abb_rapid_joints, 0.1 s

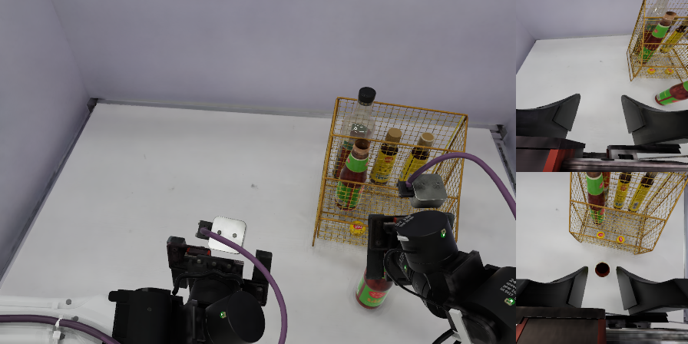R joints 41 52 48 -38 27 22, 236 -185 191, 81 10 -58, 12 -99 1, 59. L joints -79 68 45 -22 -70 -41, 200 78 191, 97 -6 -24, -7 -100 -2, 83. Camera -107 -1 777, 64 7 -77, 10 -100 0
T_ROB_R: MoveAbsJ [40.7,51.6,48.4,-37.7,27.3,21.5], vmax, fine, tool0;
T_ROB_R: g_MoveTo 58.6;
T_ROB_L: MoveAbsJ [-79.4,67.7,45.3,-21.6,-69.6,-41.1], vmax, fine, tool0;
T_ROB_L: g_MoveTo 83.4;

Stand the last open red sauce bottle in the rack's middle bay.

T_ROB_R: MoveAbsJ [40.2,52.1,46.9,-35.7,26.8,21.0], vmax, fine, tool0;
T_ROB_R: g_MoveTo 59.7;
T_ROB_L: g_MoveTo 83.9;
